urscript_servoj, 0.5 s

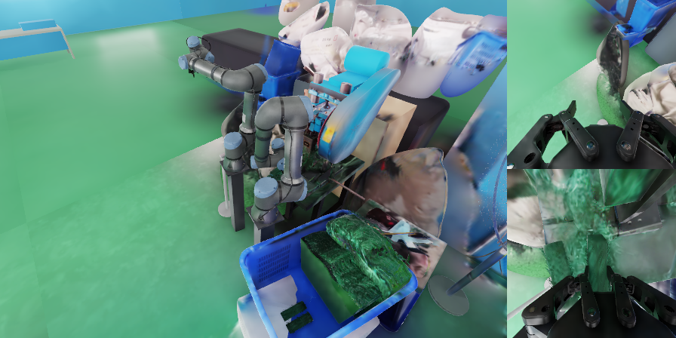R joints -17 -103 -150 -10 74 66, 293 31 17, 29 2 -96, 9 -100 0, 38. L joints 25 -83 -93 -72 71 41, -20 796 478, 15 46 -88, 94 -35 -3, 87. Camera -424 -998 1151, 32 68 -66, 91 -42 0
servoj([-0.3049, -1.7952, -2.6228, -0.1753, 1.2970, 1.1520]) # right
rq_move(144) # right
servoj([0.4330, -1.4436, -1.6223, -1.2618, 1.2401, 0.7163]) # left
rq_move(1) # left

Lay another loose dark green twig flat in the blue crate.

servoj([-0.3046, -1.7249, -2.6130, -0.2546, 1.2971, 1.1525]) # right
rq_move(254) # right
